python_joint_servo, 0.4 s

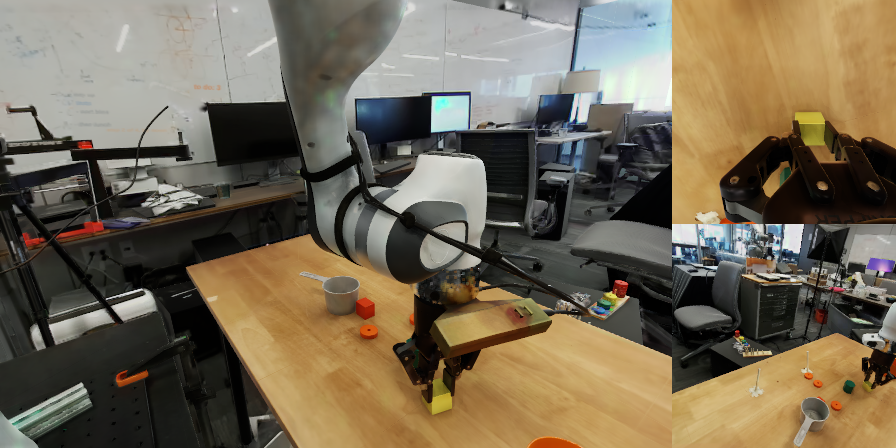R joints -21 40 8 -125 -19 163 -70, 527 -88 31, 0 0 -100, -96 27 0, 34. Camera 207 -354 425, 49 82 -31, 85 -53 -5
arm.servo_j([-0.361, 0.697, 0.146, -2.175, -0.340, 2.849, -1.225])
arm.gripper.move(0.034)

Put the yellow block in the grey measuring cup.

arm.servo_j([-0.384, 0.508, 0.228, -2.272, -0.302, 2.752, -1.206])
arm.gripper.move(0.000)
